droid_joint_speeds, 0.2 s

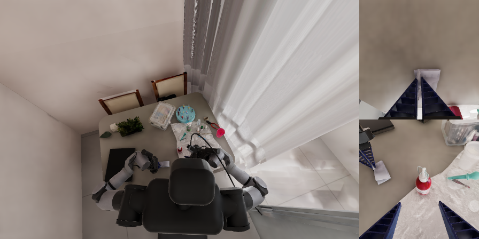R joints -21 -47 37 -119 -57 48 -110, 335 -31 99, 30 71 -64, 92 -40 -1, 70. L joints -6 51 -27 -120 54 74 -47, 240 185 14, 4 -26 -96, 99 13 0, 8. Camera 12 9 1239, 47 2 -88, 3 -100 -1

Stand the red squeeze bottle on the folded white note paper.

[0.04, 0.04, -0.10, 0.03, -0.05, 0.06, -0.11, 0.33, 0.00, 0.00, 0.00, 0.00, 0.00, 0.00, 0.00, 1.00]
